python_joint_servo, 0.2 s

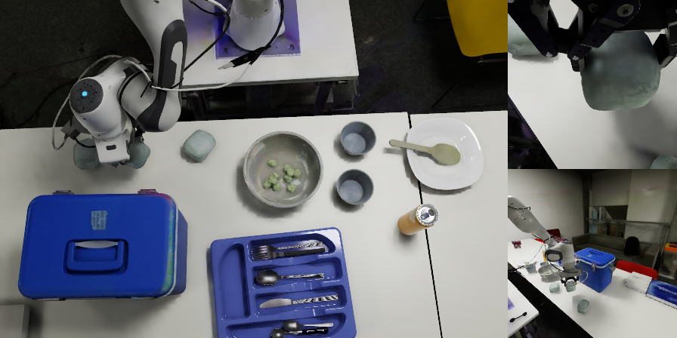R joints -27 16 -11 -133 7 149 -99, 405 -328 110, 0 0 -100, 82 -57 0, 65. Camera 789 0 1248, -28 0 -96, 1 100 -1
arm.servo_j([-0.471, 0.276, -0.199, -2.329, 0.122, 2.604, -1.722])
arm.gripper.move(0.065)

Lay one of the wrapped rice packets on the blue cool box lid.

arm.servo_j([-0.472, 0.270, -0.199, -2.332, 0.121, 2.600, -1.722])
arm.gripper.move(0.025)
